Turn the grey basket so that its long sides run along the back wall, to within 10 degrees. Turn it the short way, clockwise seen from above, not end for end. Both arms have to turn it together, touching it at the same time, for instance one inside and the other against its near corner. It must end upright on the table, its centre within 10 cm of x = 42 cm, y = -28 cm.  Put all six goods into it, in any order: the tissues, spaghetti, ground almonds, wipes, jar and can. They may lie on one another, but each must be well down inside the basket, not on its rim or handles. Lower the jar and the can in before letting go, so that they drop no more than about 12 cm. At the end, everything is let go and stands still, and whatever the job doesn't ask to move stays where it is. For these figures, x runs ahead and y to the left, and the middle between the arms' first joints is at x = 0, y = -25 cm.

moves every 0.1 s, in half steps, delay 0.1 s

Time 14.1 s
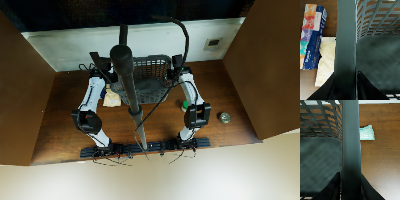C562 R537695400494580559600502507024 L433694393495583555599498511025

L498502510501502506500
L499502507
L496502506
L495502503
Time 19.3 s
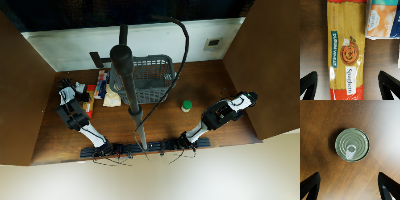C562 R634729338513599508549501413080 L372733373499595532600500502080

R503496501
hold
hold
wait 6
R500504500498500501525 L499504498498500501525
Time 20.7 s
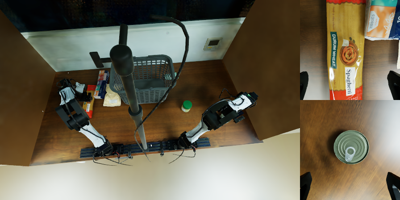C562 R636731338513599508548501412104 L372734374500595532600500502104

R505622497494500510500 L499630516491500495500
R505606502498498505500 L501610524496500500500
R506586504499498503500 L503588525498500501500
R506554504500498500500 L504556518
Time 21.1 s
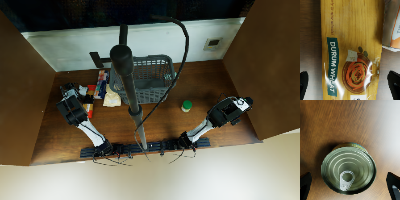C562 R640747339512599508547501412104 L369750378499595532600500503104

R504536503500498500500 L510540515498502501500
R496522497 L511528510
R491518495 L510522506
R488516494 L512522501
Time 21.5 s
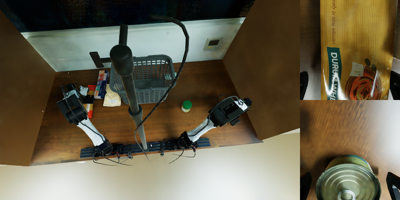C562 R642751341515598509547501412104 L369753380498594534600501503104

R488516494 L512522501
R488516494 L512522501
R488514494 L512522501
R494510496 L511520499
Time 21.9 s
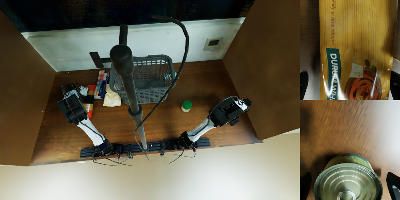C562 R641752340514599508548501412104 L369754380498594534600501503104

L508514498
L505510497
L505510496
L505508496
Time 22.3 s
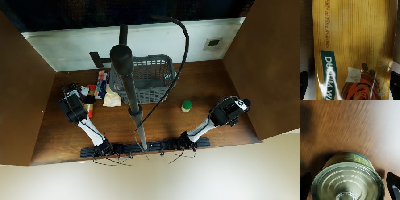C562 R641753340513599508548501412104 L370755380498594533600501502104

L505508496
L505508496
L505508496
L505508496
L505508496
L505508496
L505508496
L505508496499500498460
L505506496499500498460
L508508494497500495466
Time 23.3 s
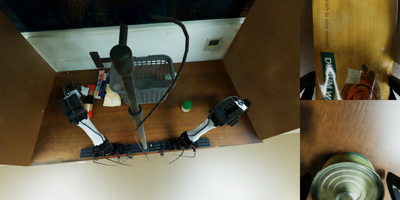C562 R641753340513599508548501412104 L369755381496594533600503502078

L510506493497500495479
L507502497498500496480
L506498499500500496480
L501474506504500498490
L494446516507500501490
L492394524512502503490
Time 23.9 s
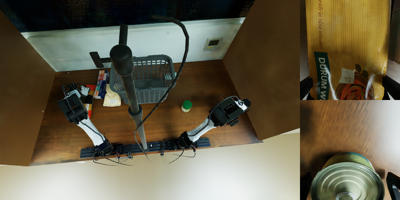C562 R641753340513599508548501412104 L369755381496594533600503502072

L487342533517502507490
L493288541525504510490
L497242553535508517490
L513206558544512518490
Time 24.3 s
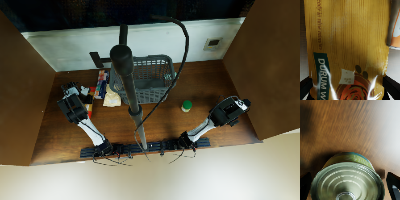C562 R641753340513599508548501412104 L373748376505598521600495502072

L532194553552516519490
L558208541552520515490
L574226529550524511490
L590244521550528511490
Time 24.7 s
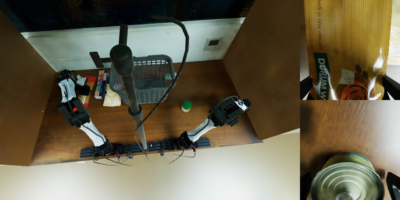C562 R641753340513599508548501412104 L380718379505596527600496495072

L601250516551532513490
L617262508552538515490
L629270504553542519490
L643290497552548519490
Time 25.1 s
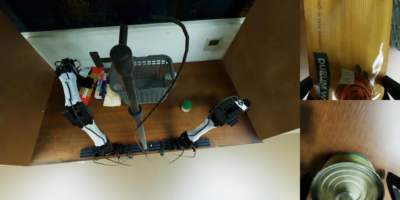C562 R641753340513599508548501412104 L397695381510594533598497479072

L652308493551552522490
L658330492550558525490
L659342490551560527490
L660358491552562526490
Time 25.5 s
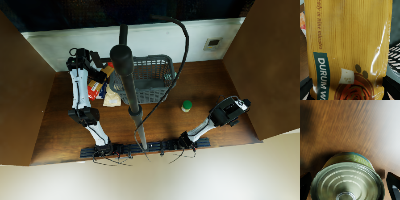C562 R641753340513599508548501412104 L424679383515591539587506451072

L658374497552564526490
L659400503549566523490
L660420514547568519490
L654452521541568511490
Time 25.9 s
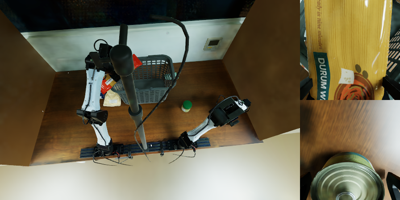C562 R641753340513599508548501412104 L455670384522586545562523425072

L649468528539568503490
L627488532530560492490
L611504533518558482490
L580534532503550479490
